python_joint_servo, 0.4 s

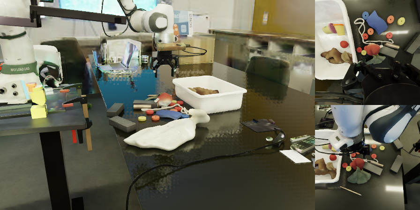R joints -20 41 30 -105 -30 139 -61, 633 92 157, 0 0 -100, -100 5 0, 84. Camera 195 -1127 463, 30 90 -33, 95 -31 0
arm.servo_j([-0.352, 0.719, 0.528, -1.838, -0.520, 2.422, -1.057])
arm.gripper.move(0.084)

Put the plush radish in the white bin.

arm.servo_j([-0.309, 0.789, 0.479, -1.804, -0.557, 2.491, -1.009])
arm.gripper.move(0.085)
